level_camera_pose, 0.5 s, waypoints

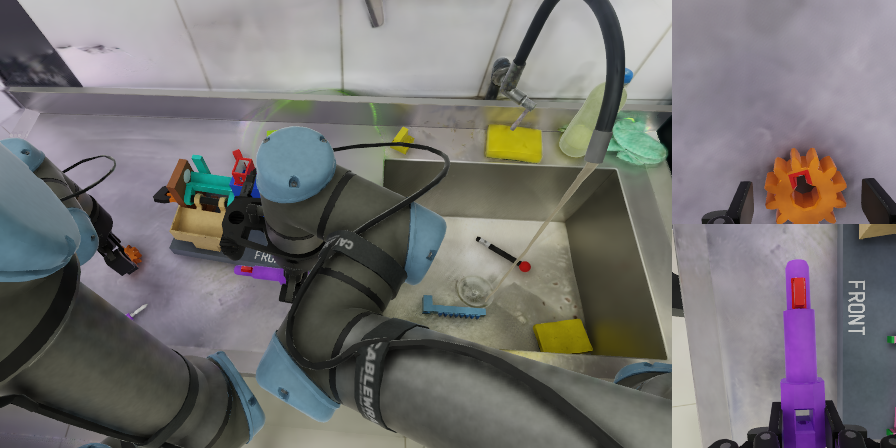R -85 628 250, -12 99 3, 16 -1 99, 29. L -451 750 347, 0 100 0, -65 0 76, 72. Camera 1020, -4 88 48, 100 4 0
R479657312488599503516499599029 L387688337500600500435500576072

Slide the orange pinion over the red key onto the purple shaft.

R479657312488599503516499599000 L387690337500600500435500576068
